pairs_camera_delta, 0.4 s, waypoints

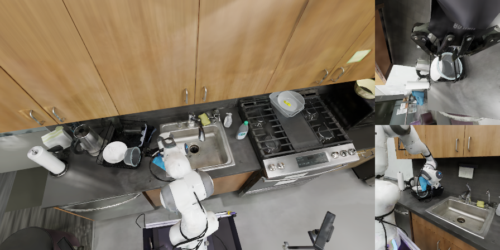R -304 203 1346, -87 18 45, 47 53 71, 39. Camera 1576, 0 -55 -84

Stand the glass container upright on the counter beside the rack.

position x=-79 y=-11 z=+26 rotation rx=+1.6 ry=-7.8 rz=+8.4 grip=-1
